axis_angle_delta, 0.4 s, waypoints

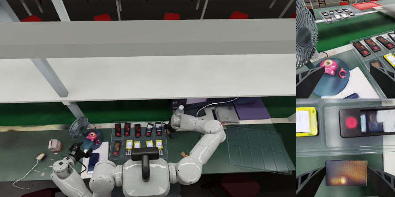R 390 -226 47, 1 17 -99, 100 -8 0, 69. L 261 415 216, 76 -31 -57, -39 -92 -1, 90. Camera -135 3 1391, 55 -4 -83, -6 -100 1

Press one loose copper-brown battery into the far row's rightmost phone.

right position: 0.0 -0.2 0.3; rotation: -0.41 -0.35 0.84 0.4; gripper: 5.8
